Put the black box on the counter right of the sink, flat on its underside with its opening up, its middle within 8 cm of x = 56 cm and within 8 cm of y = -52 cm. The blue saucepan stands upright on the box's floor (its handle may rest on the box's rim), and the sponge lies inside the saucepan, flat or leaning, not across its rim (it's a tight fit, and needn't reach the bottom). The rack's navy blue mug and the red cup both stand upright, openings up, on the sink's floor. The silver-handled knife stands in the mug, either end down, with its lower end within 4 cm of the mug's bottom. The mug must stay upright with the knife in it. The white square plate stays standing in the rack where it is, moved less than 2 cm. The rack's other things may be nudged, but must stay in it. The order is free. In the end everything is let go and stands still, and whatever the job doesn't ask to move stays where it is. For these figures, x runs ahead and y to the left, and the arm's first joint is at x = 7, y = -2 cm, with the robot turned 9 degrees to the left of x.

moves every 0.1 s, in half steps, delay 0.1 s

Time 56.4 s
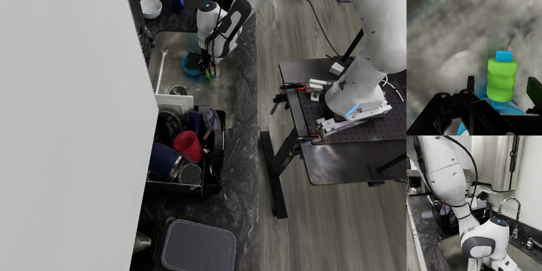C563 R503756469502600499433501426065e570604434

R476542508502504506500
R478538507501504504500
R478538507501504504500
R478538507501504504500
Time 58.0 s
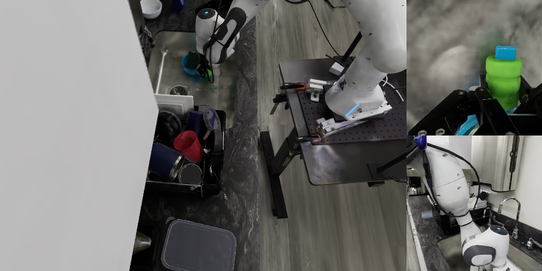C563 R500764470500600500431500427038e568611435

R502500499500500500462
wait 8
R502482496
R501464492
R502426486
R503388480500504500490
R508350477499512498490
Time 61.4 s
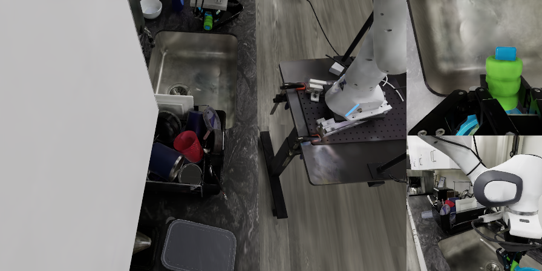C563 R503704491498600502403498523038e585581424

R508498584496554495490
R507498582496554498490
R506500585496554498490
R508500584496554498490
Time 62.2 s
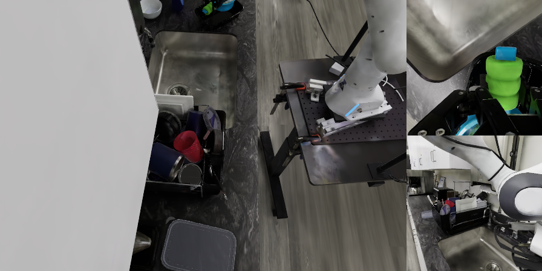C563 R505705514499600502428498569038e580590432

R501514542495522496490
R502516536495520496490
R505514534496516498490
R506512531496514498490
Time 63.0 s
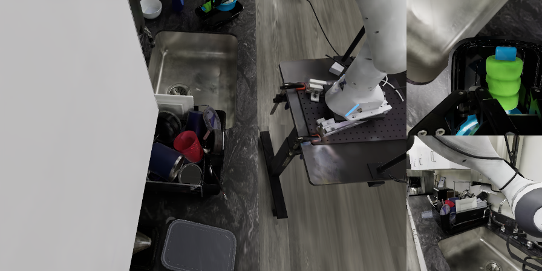C563 R505710522499600503439497579038e576597436

R507502520493508498490
R508500514496506498490
R506496508496504498490
R506494505
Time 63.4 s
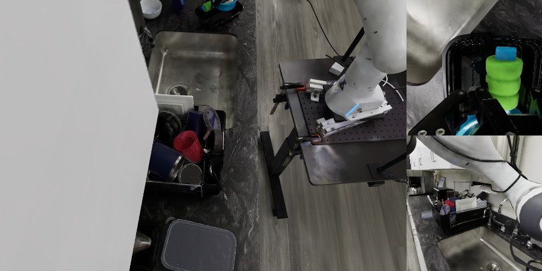C563 R505711524499600502441498581038e576599437

R505494504
R506494505
R508494504
R505496504
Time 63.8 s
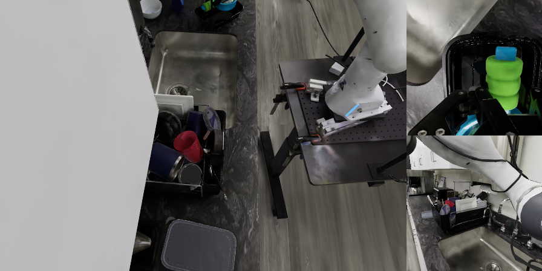C563 R505711524500600502442499581038e576599438

R504498502
hold
R498502497
R498502497
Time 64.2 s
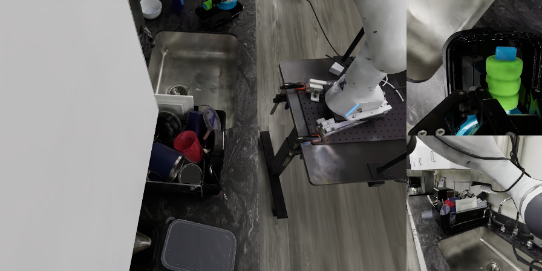C563 R506710525500600501442500582038e576599438

hold
hold
hold
hold
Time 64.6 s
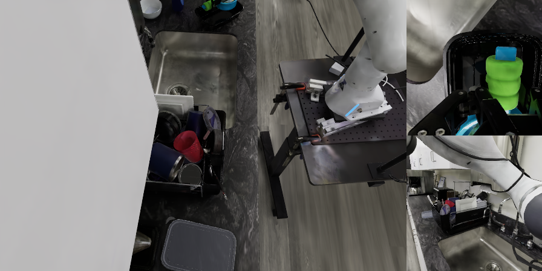C563 R506711525500600500442500582038e576600439

hold
R504510502
R505520504
R508540504500498500490
R506554505
R503550508
R499548508
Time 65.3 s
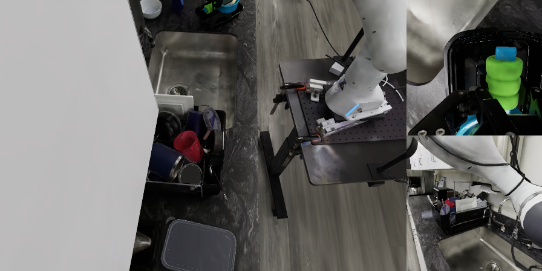C563 R507716524502600499443502582038e575602440

R495540506
R492534506502496503490
R490528507502496503490
R490524507504496505490
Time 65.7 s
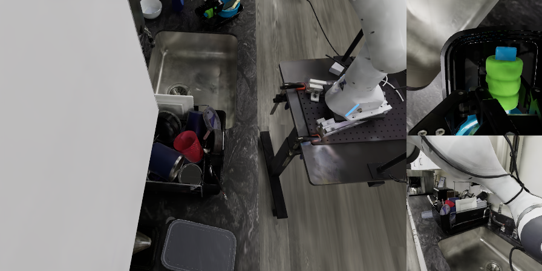C563 R508722524503600499442502582038e574604441

R492522509502496506490
R492522506502498506490
R493524508502498506490
R493518508502496506490
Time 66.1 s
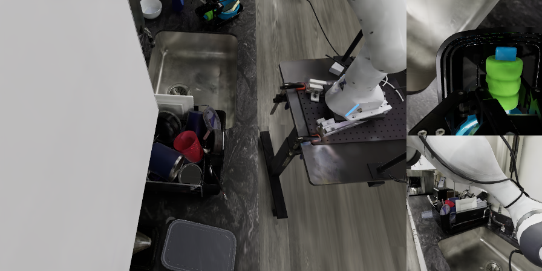C563 R508724524502600499443502582038e574606441

R492514506501496504490
R492508506502496503490
R492504506502496503490
R492502506501496504490
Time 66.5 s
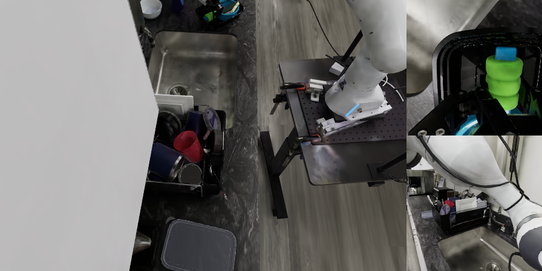C563 R507726525502600499442502582038e574607442

R494502505
R495504504
R498504504
R500504503
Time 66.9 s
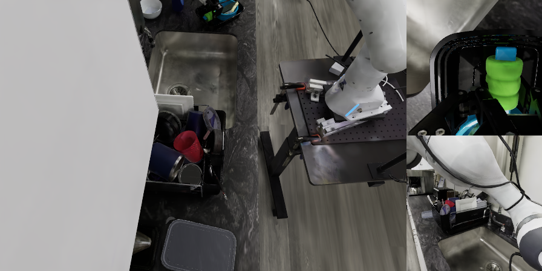C563 R507726525500600500441501581038e574607442

hold
hold
hold
hold
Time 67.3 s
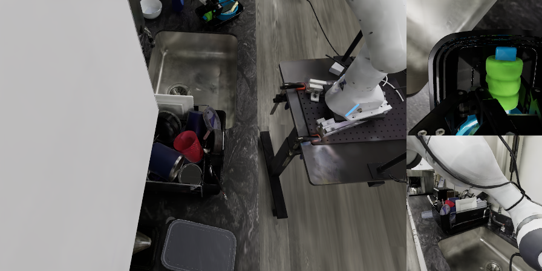C563 R506726525500600500441500581038e573607442

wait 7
R502502499502500499522
R502502499502500499522
R502502499502500499522
R502498499502500499515
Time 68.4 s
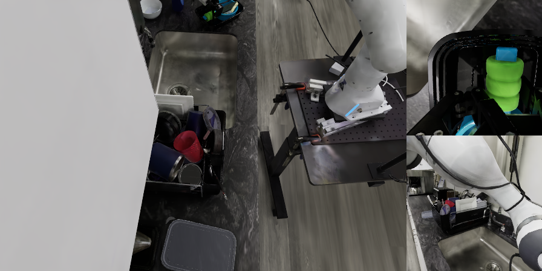C563 R507727525500600500441500581054e573607442

R499490498500500500505
R496486498
R496486498
R495486496
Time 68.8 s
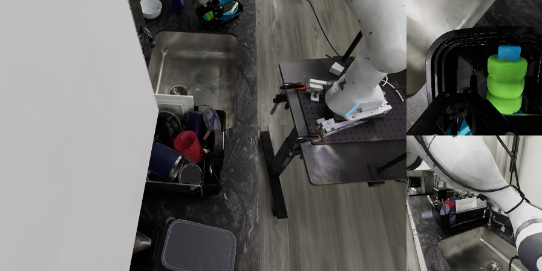C563 R507728526501600500441500581059e573608442

R496488495
R499490496
R502494496
R505498496
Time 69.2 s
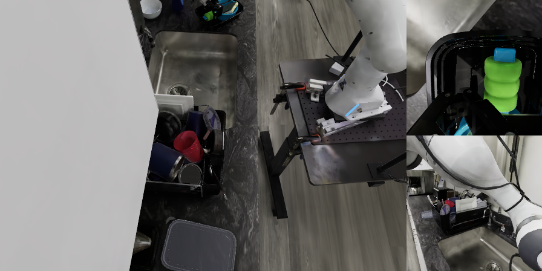C563 R506726526500600501441499581059e573607442

R506502495
R506502495
R505502496
R505502496
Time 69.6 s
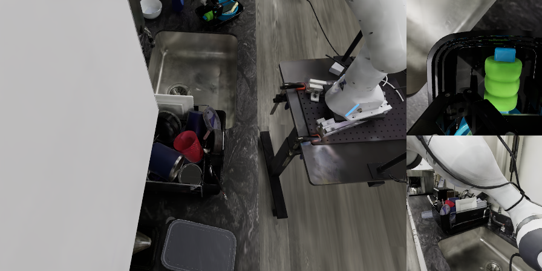C563 R506726525500600500441500581059e573607442

hold
hold
hold
hold
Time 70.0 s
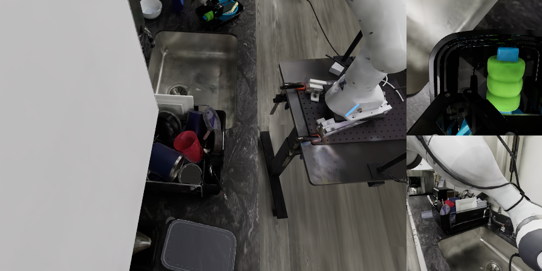C563 R507726525501600500441500581059e574606441

hold
R498478501
R498458501
R501418494500500500495
R500386487500498500495
R500378450499488498466
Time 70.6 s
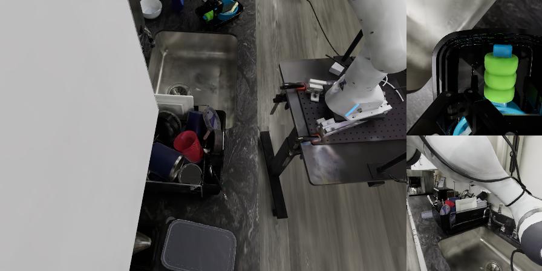C563 R506718525499600499441500581054e575602440

R502384416496478498470
R504416395496472498472
R506442391496472498482
R509462396498472497492
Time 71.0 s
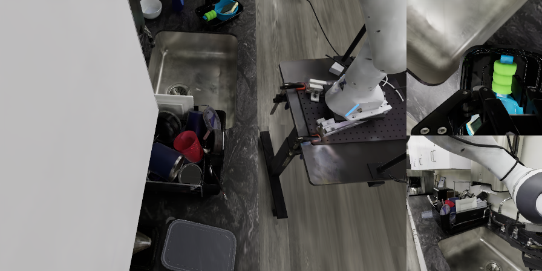C563 R504702513498600496434502575022e579592434

R514478425499478496500
R513478430499476498500
R510474430499476498500
R504468422497474500500
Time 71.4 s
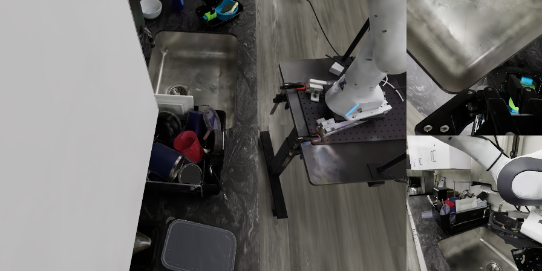C563 R505699499500600493425505566022e583584427

R502472436500478500500
R501470432500476500500
R502468429500476500500
R500466420499474498500
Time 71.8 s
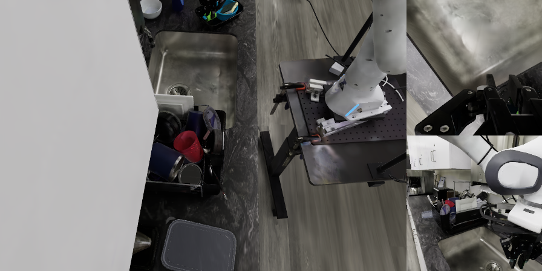C563 R504695489500600491420506559022e587580424

R500470437500478500500
R501468434500478500500
R502468433500476500500
R501466424497474500500
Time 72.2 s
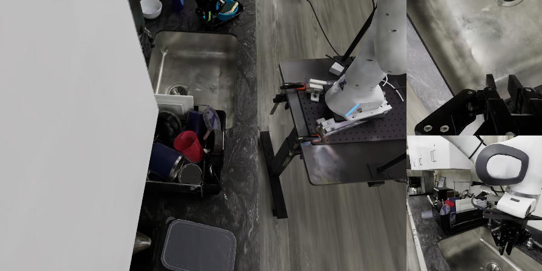C563 R504691477501599488414507551022e590576420

R501470442500478500500
R499468438500478500500
R499468436500476500500
R498464427500474500500
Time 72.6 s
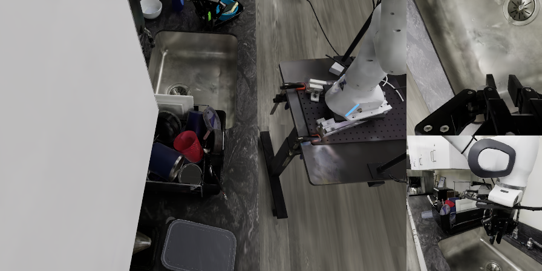C563 R504687466503599485409508541022e594572417

R498470444501478502500
R497468442501478502500
R499468438500478500500
R497466430500474500500
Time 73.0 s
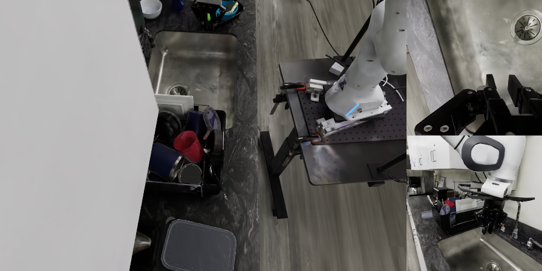C563 R503683455504599483406509532022e598570414

R495472446501480502500
R494470442501478502500
R496468441501478502500
R496466431500474500500
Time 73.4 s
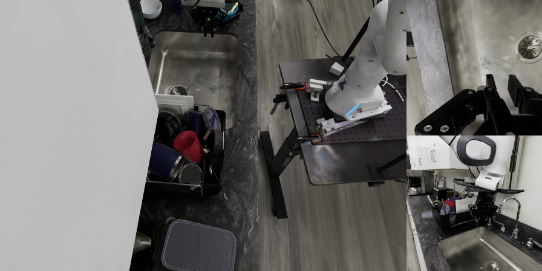C563 R503679443505598481403509522022e601568412

R493470448501480502500
R494470445501478502500
R492470443501478502500
R492466433501476502500
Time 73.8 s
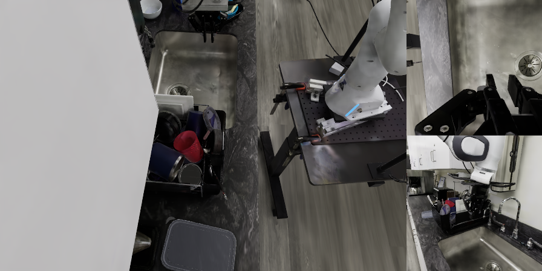C563 R503675432507598479401510511022e604566409

R492472449501480502500
R491472444501478502500
R488472441500478503500
R487470432500474503500
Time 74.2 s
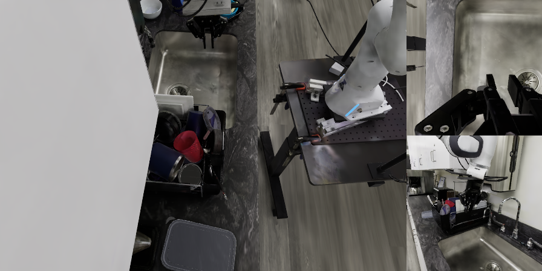C563 R503671421509597478400510500022e606565407

R485474446500480503500
R482472443500480503500
R479472438498478501500
R473470428497476502500
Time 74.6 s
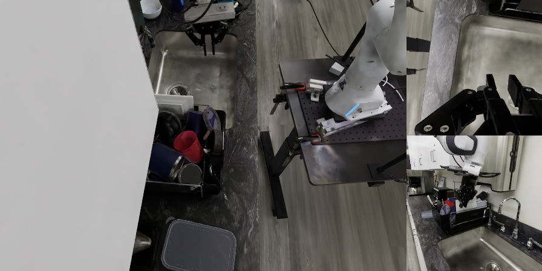C563 R503668410512597477401509489022e607565406

R472474443497480502500
R469476438497480502500
R467476432495478504500
R463476420495474504500
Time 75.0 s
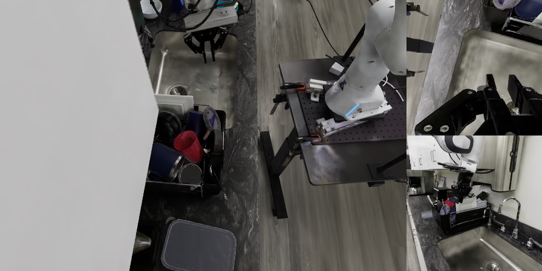C563 R502664398514596477403509477022e607564404

R462482436495480504500
R457488432494478502500
R453494430494476502500
R446496421493472500500
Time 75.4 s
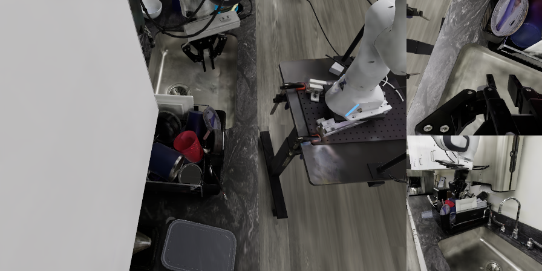C563 R501661386516596476407507465022e606565401

R448500437494478502500
R442506433494478502500
R438512431493476500500
R434514422493472500500
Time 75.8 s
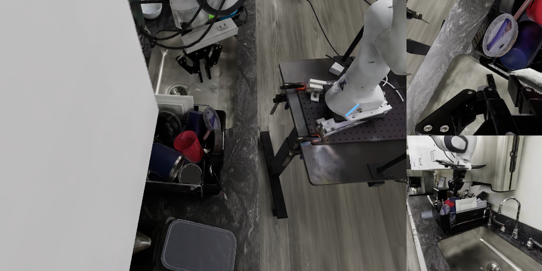C563 R498661377519595475411506455022e602567399

R439514436493476500500
R437520432493478500500
R437524430493476500500
R435524424493476500500
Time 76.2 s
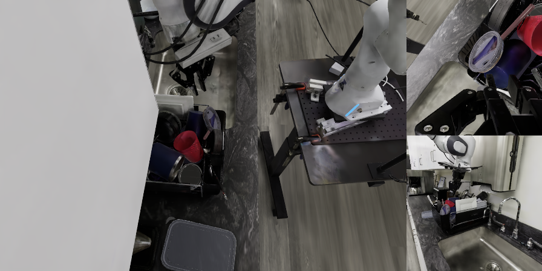C563 R494663366522594475417504444022e595571397

R441522434494480502500
R447528442496488501500
R454532452497492502500
R460532460
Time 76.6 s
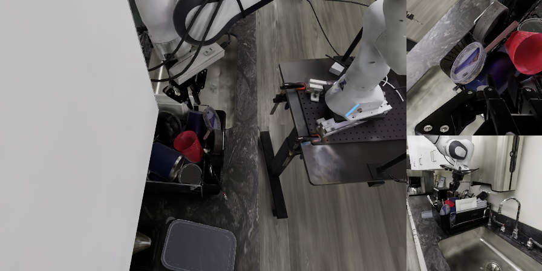C563 R491665357524594475422503437022e590574394

R461530464
R462526469
R460524473
R459522476
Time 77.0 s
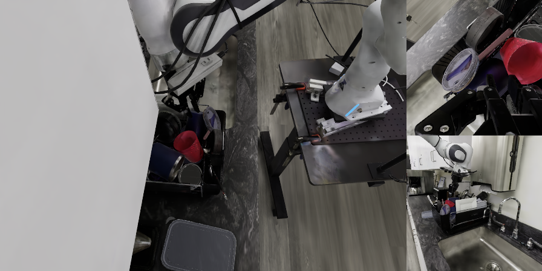C563 R491668352526593475424504435022e587576393

R460522477
R460522477498502504500
R460524477
R460520480
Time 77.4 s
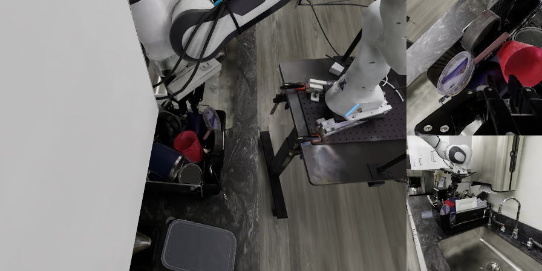C563 R490670350526593475425504434022e586577392

R461518484499504506500
R462514489499504506500
R463512490499506506500
R462512493499506506500
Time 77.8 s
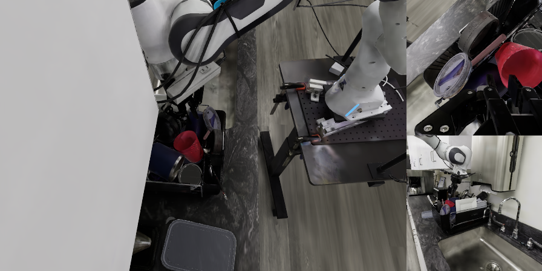C563 R490670349526593475425503434022e585578391

R464512492499506506500
R468512494
R479510496
R488506497
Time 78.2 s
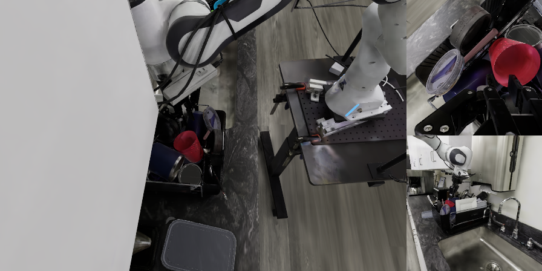C563 R486672348524594474424502435022e584579391

R494500499
hold
R504496502
R507496502
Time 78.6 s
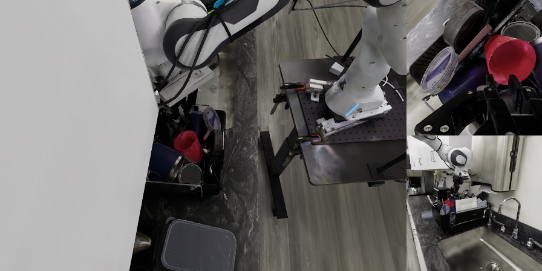C563 R485672348523594474423501436022e583580391

R507498502
R507498502
R507498502
R507498502
R507498502
R507498502
R507498502
R507498502
R507498502
R507498502
R504498502
hold
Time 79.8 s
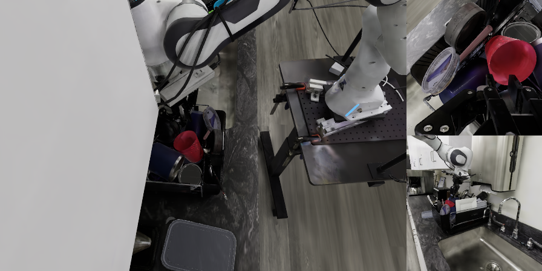C563 R485672348523594474423502436022e583580391

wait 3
R508516494499498498500
R514530489
R523548480498498497500
R523558478
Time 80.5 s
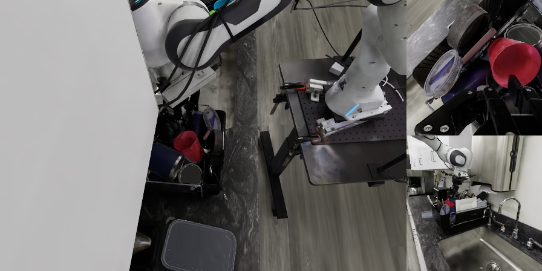C563 R489675347526593474423504436022e584580390

R518560477
R511552482
R505544484
R499536486
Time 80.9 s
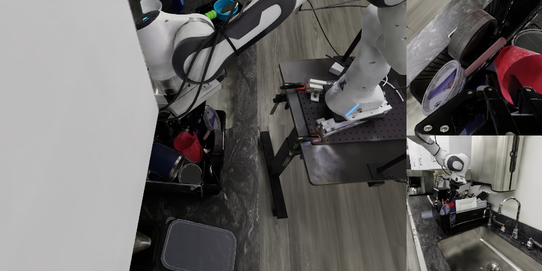C563 R492683345527593475423505436022e584580389

R496530488
R493528488
R493526488
R492524489
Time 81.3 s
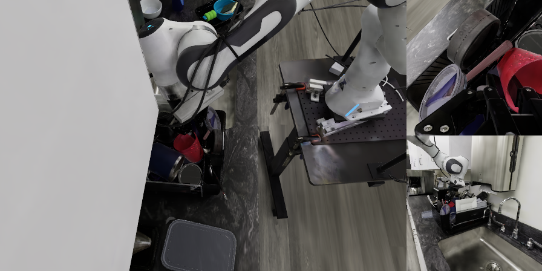C563 R493686344527593475423505436022e584580389

R490524487
R490524487
R489520486
R488516487
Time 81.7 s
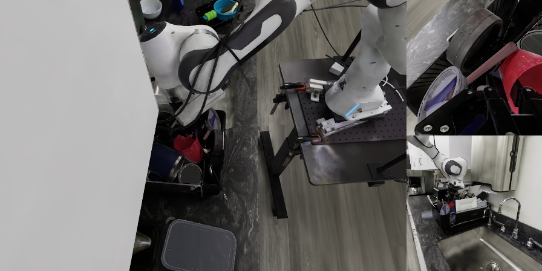C563 R494687344527593475423505436022e584580389

R486514488
R484512489
R486510491
R487510492497498502478
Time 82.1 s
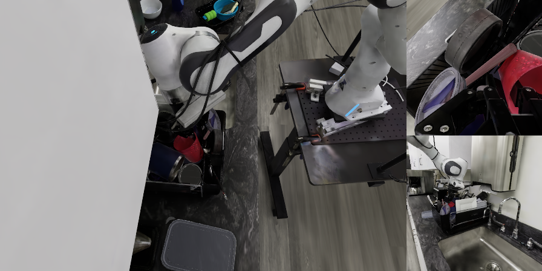C563 R494688343526593474423504436022e584580389

R489508496498498501478
R492504499497500500481
R493502498499500498491
hold
